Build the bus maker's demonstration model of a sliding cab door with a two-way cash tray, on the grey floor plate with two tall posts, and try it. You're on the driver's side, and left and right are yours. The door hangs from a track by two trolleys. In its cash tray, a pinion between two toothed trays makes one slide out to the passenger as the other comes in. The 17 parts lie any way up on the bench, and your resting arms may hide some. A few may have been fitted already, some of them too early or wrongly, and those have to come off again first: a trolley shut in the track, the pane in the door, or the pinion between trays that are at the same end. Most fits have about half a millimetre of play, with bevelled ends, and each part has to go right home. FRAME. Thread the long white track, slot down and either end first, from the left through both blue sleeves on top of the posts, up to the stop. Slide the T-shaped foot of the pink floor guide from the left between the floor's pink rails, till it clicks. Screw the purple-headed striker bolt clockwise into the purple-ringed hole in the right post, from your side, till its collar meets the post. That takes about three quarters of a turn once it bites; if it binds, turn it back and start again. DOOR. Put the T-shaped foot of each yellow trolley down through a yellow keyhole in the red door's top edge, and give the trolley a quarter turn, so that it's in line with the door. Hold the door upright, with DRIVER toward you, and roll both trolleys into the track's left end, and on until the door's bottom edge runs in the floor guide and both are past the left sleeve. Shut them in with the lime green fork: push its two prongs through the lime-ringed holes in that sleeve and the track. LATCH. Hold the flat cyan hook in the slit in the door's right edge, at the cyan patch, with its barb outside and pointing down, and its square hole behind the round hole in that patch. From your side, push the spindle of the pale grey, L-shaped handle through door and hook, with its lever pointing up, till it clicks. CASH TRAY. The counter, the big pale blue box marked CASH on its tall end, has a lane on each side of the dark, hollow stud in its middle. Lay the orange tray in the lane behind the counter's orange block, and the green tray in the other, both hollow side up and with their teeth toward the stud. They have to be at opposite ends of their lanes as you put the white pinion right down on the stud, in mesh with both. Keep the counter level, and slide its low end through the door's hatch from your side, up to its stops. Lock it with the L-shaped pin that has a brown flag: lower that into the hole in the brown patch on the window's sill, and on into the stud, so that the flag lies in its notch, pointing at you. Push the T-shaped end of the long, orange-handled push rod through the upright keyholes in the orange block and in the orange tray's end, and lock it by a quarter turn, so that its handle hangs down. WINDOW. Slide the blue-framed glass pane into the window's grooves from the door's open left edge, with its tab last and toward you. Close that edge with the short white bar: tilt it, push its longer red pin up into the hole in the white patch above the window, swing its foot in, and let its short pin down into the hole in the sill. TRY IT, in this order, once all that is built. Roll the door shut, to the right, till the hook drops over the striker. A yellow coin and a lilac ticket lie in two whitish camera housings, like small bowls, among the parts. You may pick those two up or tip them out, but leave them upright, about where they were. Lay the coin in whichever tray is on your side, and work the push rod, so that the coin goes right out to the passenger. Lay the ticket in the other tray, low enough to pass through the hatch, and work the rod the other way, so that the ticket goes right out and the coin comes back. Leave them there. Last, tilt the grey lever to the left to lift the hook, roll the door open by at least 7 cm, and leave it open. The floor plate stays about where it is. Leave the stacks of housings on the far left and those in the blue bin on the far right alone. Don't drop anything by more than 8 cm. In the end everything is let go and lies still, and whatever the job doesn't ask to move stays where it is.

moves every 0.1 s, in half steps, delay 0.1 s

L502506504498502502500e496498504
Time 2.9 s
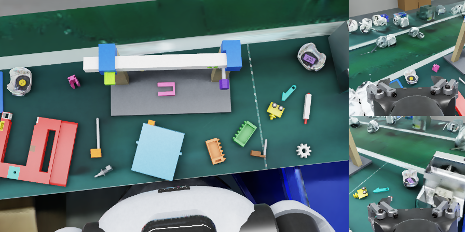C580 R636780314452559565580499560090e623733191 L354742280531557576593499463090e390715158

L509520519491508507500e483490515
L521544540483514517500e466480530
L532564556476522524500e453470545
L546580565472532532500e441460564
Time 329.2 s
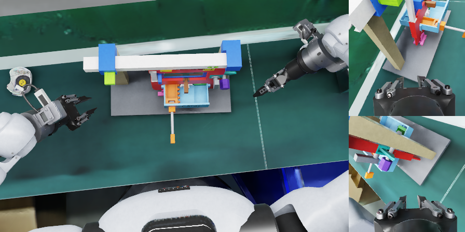C580 R560782316450582472563557553024e615654279 L441778308540584538547517413030e365689206

R536514533505492486500e437470544 L443506516497506514500
R542516531505492482500 L445506516497506514500
R548518531505490482500 L437510518495508516500
R549522540507486480500e443490540 L429512519493508518500
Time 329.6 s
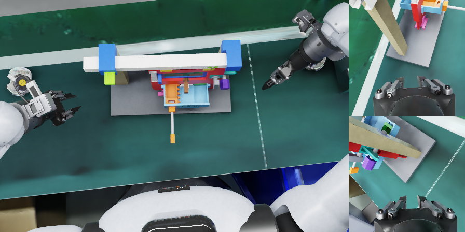C580 R567785322461588472564548560024e605650286 L430780309533589532539518410030e365692207

R557526550508484476500e431492547 L416518526493510520500
R567530553508482472500 L408520530492512524500
R580536564510480469500 L397528537490516529500
R587542572512478465500 L395532543488518533500
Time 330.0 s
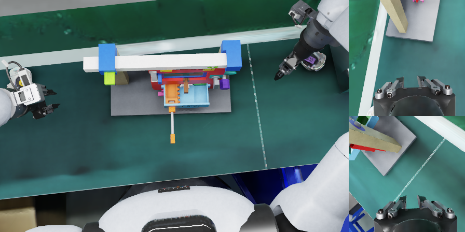C580 R579791332481595473563532571024e593651295 L411785313518596522525517405030e365701214

R591544578513476463500e434530550 L402540547486518533500e515582573
R591544576513474463500e437536548 L410542550484520533500e521572580
R595544579513474463500 L422544555484520533500
R593546577513474463500 L426546555486520535500
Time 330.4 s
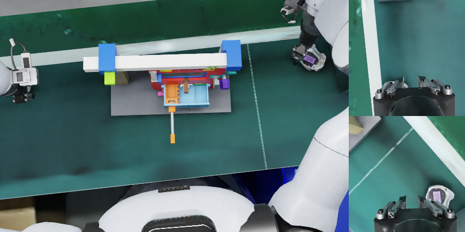C580 R597800347511598481554510584024e583657303 L392794322495599509506510401030e369713228

R561528550510484477500 L443544548486518531500
R525512520503494490500 L451538539488514527500
R511500509 L466524528493508518500e511488549
R506500504 L477516516493504510500e504476534
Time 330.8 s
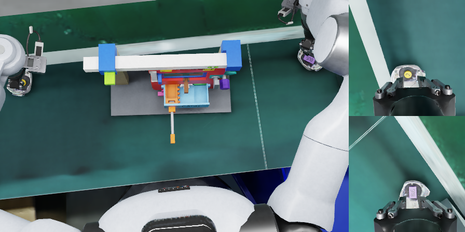C580 R605804353522597486548502588024e579662307 L384801329478597504494502400030e373719240

R504498502e488498503 L481504509498502506500
R504498502e488498503 L494502504
R504498502
hold
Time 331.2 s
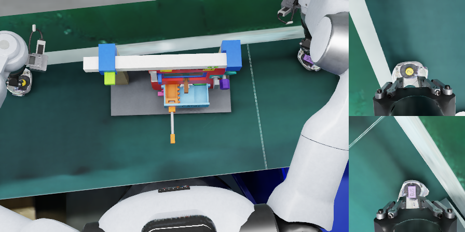C580 R605804354523596486548501588024e577663307 L381803331475597502492500400030e373716244

hold
hold
R504524496502500502507 L494514502
R508544495502498502507 L492530501
R507536492500498500505 L494528498
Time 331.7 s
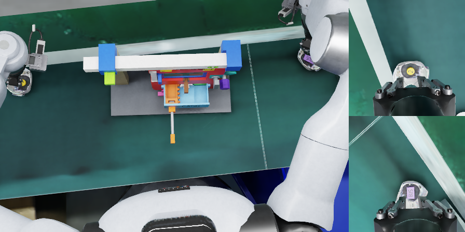C580 R606808353522597487548501588029e578665308 L380805331475597503492501400030e373716244

R502530498 L494528498e501490510
R504528502 L492530501e501488512
R502524496 L490524497
R502520498 L494516500
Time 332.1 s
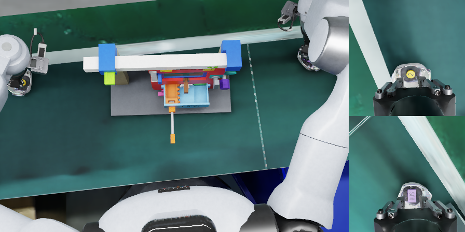C580 R608813352523596487547501588030e578669309 L379810331474597502492500400030e373716245

R502520502 L500514502
R502518500 L498512498
R500510500 L498514496e499486510
R498506504 L498514498e499484512
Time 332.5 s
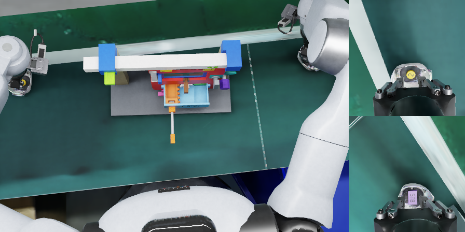C580 R608816352523596487547501588030e579672309 L379812332475597503492501400030e373716245

R500504502 L494508500
L496508500
L498510502
L498510500
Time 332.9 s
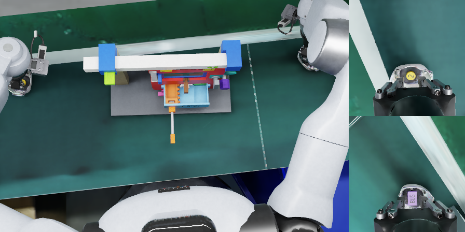C580 R608817352523597487547501588030e579672309 L378814332474597503492501400030e373714246

R498500502500500502469 L500510498
R498500502500500502469 L500508498e499488510
R500500500500500500480e490500503 L500506498e499486510
R498500500500500500482e488500503 L496500500
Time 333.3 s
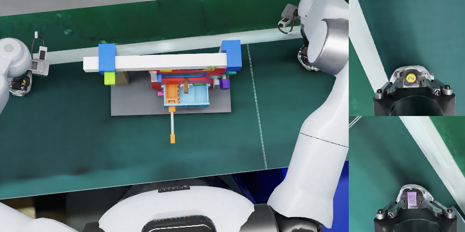C580 R608817353522597487547501588018e579672309 L378816331475597502491500400030e373714247

R502500498500498500482 L498500500500498500470
R500500498500500500482 L500500500500498500470
L500500500500498500481
L500500500500498500481
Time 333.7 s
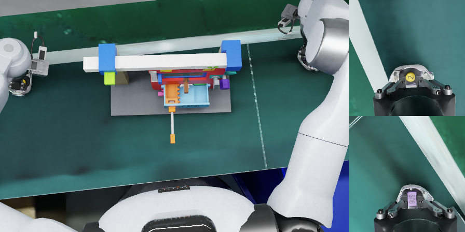C580 R608817352522597487547501588018e578672310 L378816331474597502492500400020e373713247

L502500500500500500481
hold
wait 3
R500484500 L500484500
R500470500 L500470500
